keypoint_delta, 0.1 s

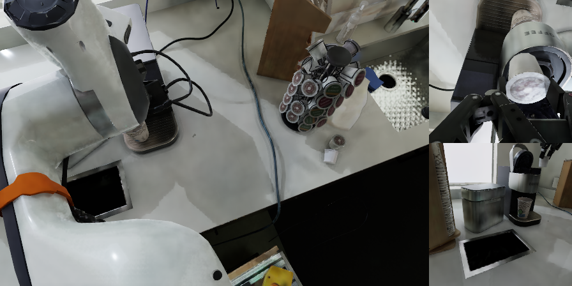R -219 485 322, -15 94 32, -88 2 -47, 49. Camera 860, 0 93 36, 100 0 0

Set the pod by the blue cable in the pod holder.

R470502516463503477534501515
